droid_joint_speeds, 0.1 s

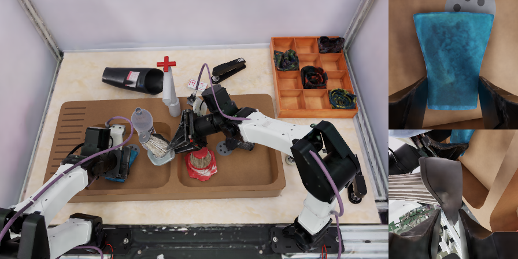R joints 40 100 63 -4 -43 56, 236 69 154, -2 88 -47, 5 -47 -88, 23. L joints -10 63 26 -22 0 0, 223 262 30, 49 -10 -86, -19 -98 0, 60. Camera -167 -31 964, 49 4 -87, 0 -100 -5

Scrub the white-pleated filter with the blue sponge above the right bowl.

[0.00, 0.00, 0.02, -0.01, 0.00, 0.00, 1.00, 0.00, 0.00, 0.00, 0.00, 0.00, 0.00, 0.78]
